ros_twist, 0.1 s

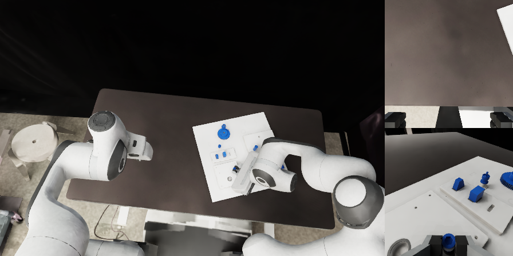R 413 -180 32, 32 67 -66, 91 -42 1, 11. L 332 253 310, 1 0 -100, -1 -100 0, 78. Camera 40 1 1189, 44 3 -90, 10 -100 1

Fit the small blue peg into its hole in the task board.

right_twist: {linear: {x: 0.000, y: 0.005, z: 0.000}, angular: {x: 0.03, y: -0.01, z: 0.01}}
right_gripper: {position: 0.029}
left_twist: {linear: {x: 0.000, y: 0.000, z: 0.000}, angular: {x: 0.00, y: 0.00, z: 0.00}}
left_gripper: {position: 0.078}
